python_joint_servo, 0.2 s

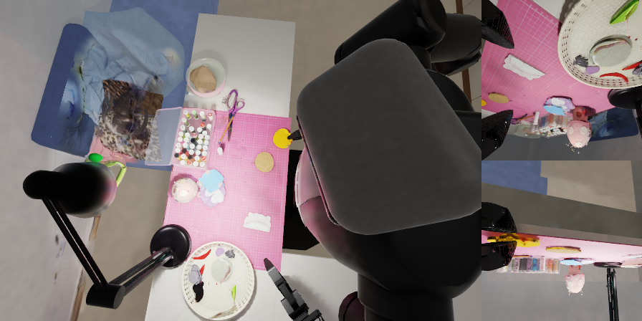R joints 63 -22 8 -88 89 -1 -56, 47 -219 6, 90 36 -26, 24 10 97, 9. L joints 76 29 35 -129 101 46 -11, 123 237 111, 52 -63 -58, 37 -44 82, 85. Camera 225 61 882, 2 -19 -98, -100 -8 0
right.servo_j([1.092, -0.378, 0.144, -1.536, 1.554, -0.011, -0.973])
right.gripper.move(0.009)
left.servo_j([1.334, 0.500, 0.610, -2.247, 1.757, 0.798, -0.194])
left.gripper.move(0.085)

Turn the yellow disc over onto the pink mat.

right.servo_j([1.103, -0.383, 0.139, -1.551, 1.551, -0.011, -0.970])
right.gripper.move(0.000)
